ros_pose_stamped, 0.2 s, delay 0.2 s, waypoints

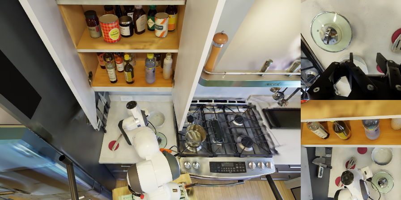R 488 21 242, 4 -15 -99, 53 84 -11, 54. Camera -122 61 1407, 59 -11 -80, -18 -98 0
pose: {position: {x: 0.4879, y: 0.0214, z: 0.2417}, orientation: {x: 0.273, y: 0.959, z: -0.069, w: 0.041}}
gripper: {position: 0.0537}

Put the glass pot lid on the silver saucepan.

pose: {position: {x: 0.4722, y: -0.0175, z: 0.1956}, orientation: {x: 0.317, y: 0.937, z: -0.115, w: 0.089}}
gripper: {position: 0.0544}
